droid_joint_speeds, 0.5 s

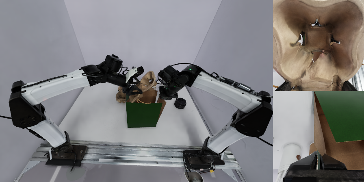R joints 48 91 94 -72 10 44, 255 -152 252, 36 16 -92, -8 99 14, 4. L joints -51 91 91 -31 25 18, 239 -5 346, 16 -87 -47, -99 -15 -6, 70. Camera -177 12 696, 74 0 -67, 3 -100 3

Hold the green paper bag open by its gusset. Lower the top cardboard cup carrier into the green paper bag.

[0.00, 0.00, 0.00, 0.00, 0.00, 0.00, 0.97, -0.04, 0.07, -0.04, -0.17, -0.13, 0.05, 0.29]
